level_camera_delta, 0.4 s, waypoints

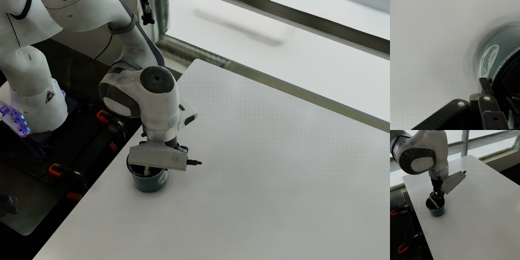R -81 1132 715, 0 100 0, -99 0 15, 7. Camera 1214, 0 81 59, 100 0 0

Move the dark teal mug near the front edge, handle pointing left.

R500493502499499499536
